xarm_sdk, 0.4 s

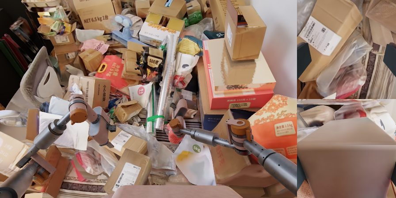R 785 -142 189, 97 -9 -21, 17 -34 93, 68. L 440 226 313, 3 -25 -97, -100 -9 0, 78. Camera 8 24 1074, 67 3 -74, 1 -100 -2
right.set_servo_cartesian([784.8, -142.2, 189.4, 102.8, -18.3, 80.8])
right.set_gripper_position(745)
left.set_servo_cartesian([440.0, 226.0, 313.1, -179.9, -14.8, -84.7])
left.set_gripper_position(850)

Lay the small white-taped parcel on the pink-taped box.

right.set_servo_cartesian([784.0, -141.7, 186.0, 102.3, -17.6, 81.0])
right.set_gripper_position(350)
